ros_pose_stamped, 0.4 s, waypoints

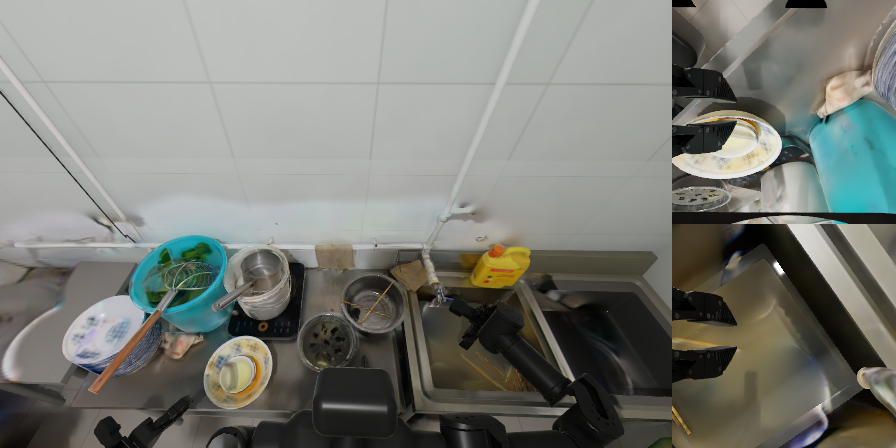R 388 -469 48, 1 5 -100, 83 -56 -2, 28. L 128 510 125, 68 -23 -70, 50 -54 67, 25. Camera -42 22 1163, 68 3 -73, 4 -100 0
right_pose: {position: {x: 0.3879, y: -0.4685, z: 0.0483}, orientation: {x: -0.883, y: -0.468, z: -0.017, w: 0.019}}
right_gripper: {position: 0.0279}
left_pose: {position: {x: 0.1278, y: 0.5098, z: 0.1247}, orientation: {x: 0.832, y: 0.395, z: 0.281, w: 0.271}}
left_gripper: {position: 0.0249}

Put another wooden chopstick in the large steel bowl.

right_pose: {position: {x: 0.3709, y: -0.5982, z: -0.0335}, orientation: {x: -0.922, y: -0.384, z: 0.041, w: -0.022}}
right_gripper: {position: 0.0285}
left_pose: {position: {x: 0.1277, y: 0.5098, z: 0.1246}, orientation: {x: 0.832, y: 0.395, z: 0.280, w: 0.271}}
left_gripper: {position: 0.0255}
